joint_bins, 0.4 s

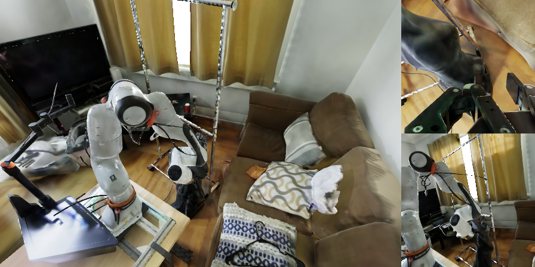R joints -20 13 -12 -154 124 154 57, 348 -195 310, 53 4 -85, -41 -86 -30, 33. Camera -196 -585 1303, 62 40 -68, 54 -84 0

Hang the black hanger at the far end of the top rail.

116 141 114 138 123 120 114 97
